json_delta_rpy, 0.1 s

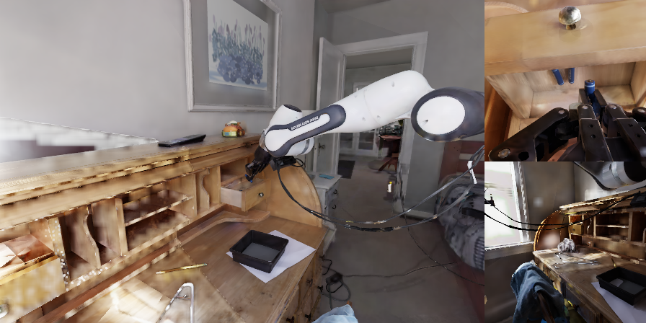R 878 32 262, 56 6 -83, -13 99 -1, 9. Camera 165 670 537, 75 -63 -21, -64 -77 -1

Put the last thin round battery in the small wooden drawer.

{"arm": {"position": {"x": 4.7, "y": 2.1, "z": -14.3}, "rotation": {"roll": 0.1, "pitch": 0.0, "yaw": -0.2}, "grip": 0.00}}
